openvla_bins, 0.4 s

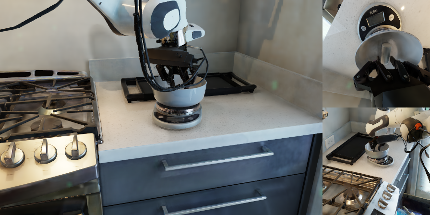R 61 -59 948, 14 79 59, -90 -15 41, 44. Camera 369, 0 -93 -36

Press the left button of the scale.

113 93 89 135 134 125 76
